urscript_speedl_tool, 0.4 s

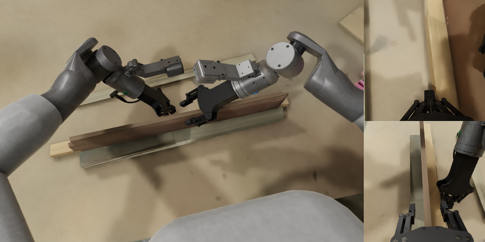R 14 650 282, -78 60 -18, -23 0 97, 45. L -25 750 333, 63 78 -9, 21 -27 -94, 0. Camera 777, 0 93 37, 100 0 0

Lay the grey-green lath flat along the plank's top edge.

speedl(in_tool([0.018, -0.027, -0.118, -0.01, -0.01, 0.00]), a=5) # right
rq_move(2) # right
speedl(in_tool([0.028, -0.065, -0.055, 0.20, -0.05, 0.08]), a=5) # left
rq_move(31) # left
